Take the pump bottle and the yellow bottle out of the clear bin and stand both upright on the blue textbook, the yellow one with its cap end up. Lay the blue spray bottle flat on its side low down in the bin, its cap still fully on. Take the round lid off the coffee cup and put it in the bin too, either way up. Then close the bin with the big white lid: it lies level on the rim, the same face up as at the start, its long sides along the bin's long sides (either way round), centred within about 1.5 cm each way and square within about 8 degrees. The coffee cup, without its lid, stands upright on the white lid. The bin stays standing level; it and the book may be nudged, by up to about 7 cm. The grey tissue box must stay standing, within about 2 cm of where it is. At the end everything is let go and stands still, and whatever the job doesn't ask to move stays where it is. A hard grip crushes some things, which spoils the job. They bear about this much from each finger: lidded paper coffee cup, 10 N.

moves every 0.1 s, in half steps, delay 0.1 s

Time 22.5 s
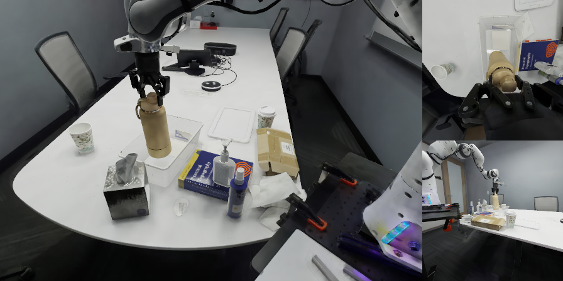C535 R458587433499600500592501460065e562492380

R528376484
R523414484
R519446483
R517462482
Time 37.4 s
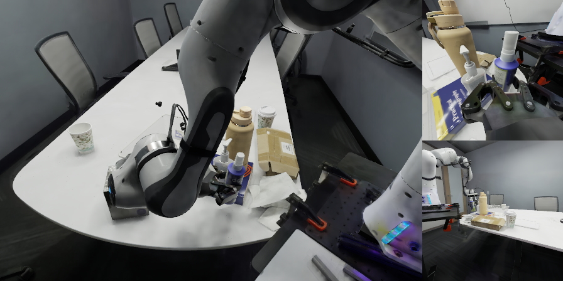C535 R526620377581539543542513410050e543500351

R487376486520540533490
R485388489520540533490
R482398492520540533490
R478412499519540534490
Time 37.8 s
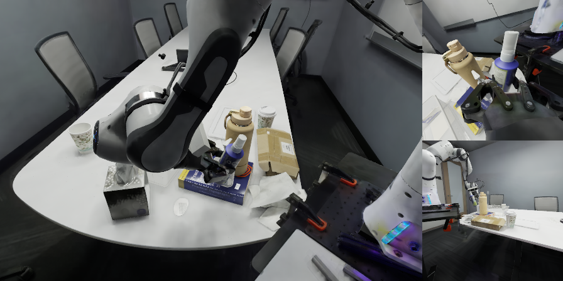C535 R521604377581549533521529407050e550487352

R474426505519542534490
R469444514518542536490
R461462523517540538490
R453480533517540538490
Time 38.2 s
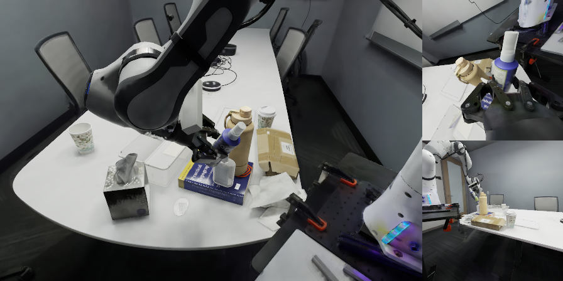C535 R516594379577559524497541409050e556479353

R446492540517540538490
R439508548517540538490
R433520556519540539490
R429532563519542539490
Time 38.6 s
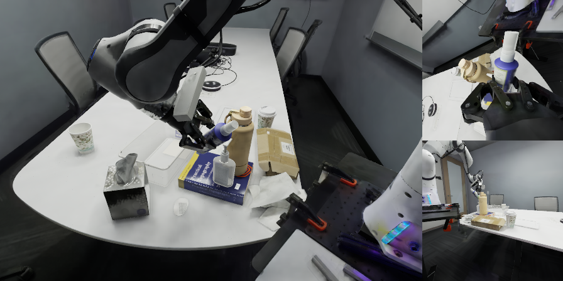C535 R509594386568571518472548417050e559477355

R426540568517542538490
R423548573517540538490
R420554578517540538490
R419558580517540538490
